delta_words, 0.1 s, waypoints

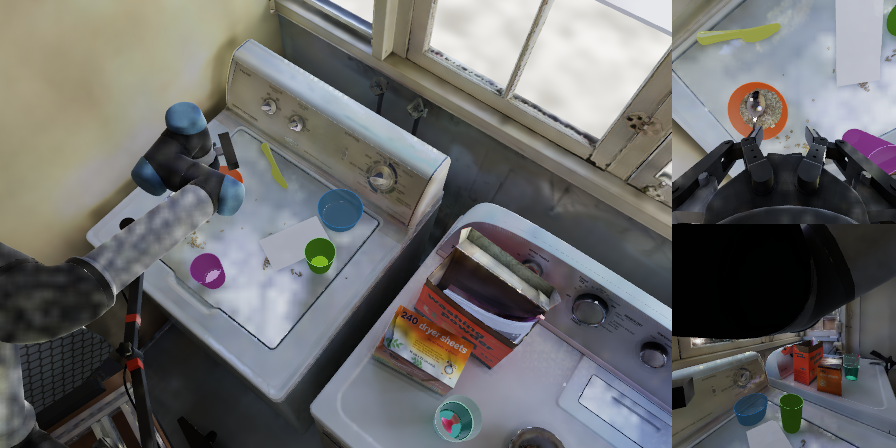R -314 1117 674, -1 100 -1, 33 -1 -94, 66. Camera 1227, 0 89 46, 100 0 0

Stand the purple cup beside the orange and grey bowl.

R left 1 up 5 near 105 tipaway 1 ccw 21
